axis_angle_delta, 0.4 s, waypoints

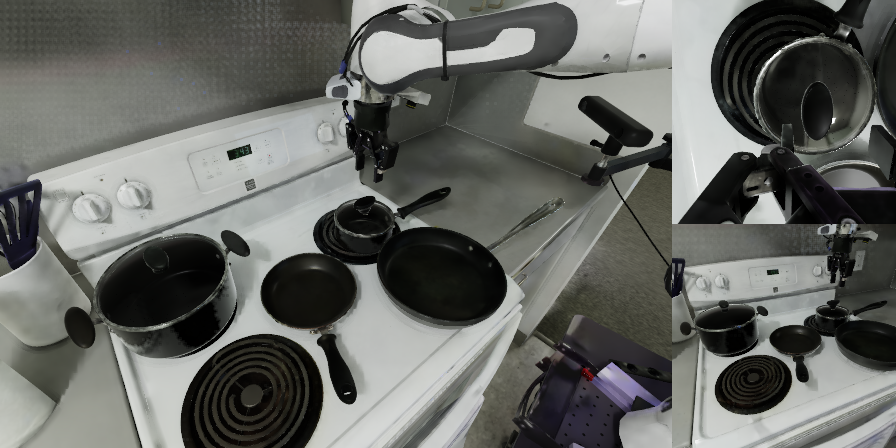R 683 47 206, 0 -2 -100, -99 16 -1, 59. Camera 287 548 589, 54 -54 -64, -71 -71 0

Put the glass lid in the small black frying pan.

position: 0.3 0.4 -8.4; rotation: 0.25 0.08 0.96 6.5; gripper: 6.0
